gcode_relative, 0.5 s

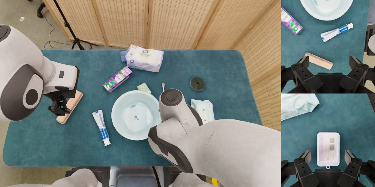R 279 -168 75, -11 -17 -98, -93 38 4, 71. L 326 245 315, -2 -2 -100, -100 -2 2, 85. Camera 144 -17 859, 36 1 -93, 3 -100 0

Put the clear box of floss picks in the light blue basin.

T1 G91 G1 X-1.3 Y-1.1 Z-13.3 A0.4 B-0.1 C0.1 S83.7
